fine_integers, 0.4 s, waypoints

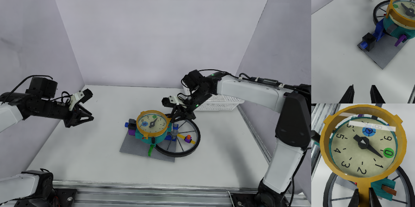R 272 -67 186, -12 64 -76, 98 19 0, 14. L 248 282 213, 44 -60 -67, -81 -58 0, 18. Camera -174 11 666, 75 0 -66, 2 -100 2
27188,-6679,18572,-16072,-19517,-6022,1400,24831,28185,21295,22908,-11778,10244,1835

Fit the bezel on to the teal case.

27150,-6596,17355,-16016,-19537,-6059,0,24807,28187,21277,22913,-11773,10226,1882
